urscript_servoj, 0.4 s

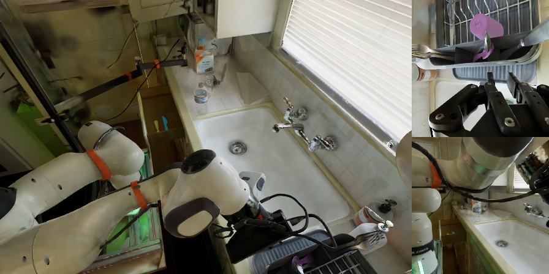R joints -142 83 107 -141 -95 116 -80, 399 -397 403, 50 -34 -80, -85 -2 -53, 23. Camera 179 -520 1008, 18 65 -74, 96 -27 0
servoj([-2.4784, 1.4463, 1.8746, -2.4679, -1.6560, 2.0273, -1.4017])
rq_move(186)

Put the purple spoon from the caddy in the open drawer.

servoj([-2.4596, 1.4263, 1.8305, -2.4059, -1.6661, 2.0587, -1.4640])
rq_move(185)
